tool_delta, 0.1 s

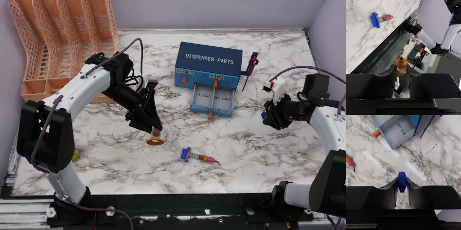R 322 824 462, -48 73 48, 69 -2 72, 27. L -44 720 375, 81 49 -33, 54 -83 10, 28. Camera 917, 1 87 50, 100 -1 0

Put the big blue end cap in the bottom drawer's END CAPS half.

R538505526491501498473 L500500500500500500472
